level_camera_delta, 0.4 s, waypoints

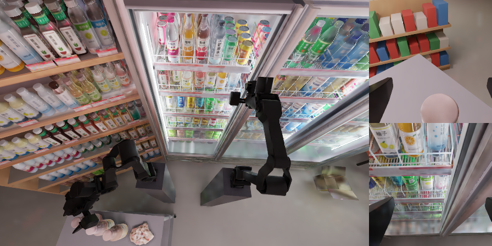R 304 594 495, 5 66 75, 100 2 -8, 85. L -483 781 -33, -61 32 -72, -74 9 67, 86. Camera 1012, 0 86 51, 100 0 0

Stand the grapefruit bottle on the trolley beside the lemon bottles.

R500500500500500500500 L500484500500500500499
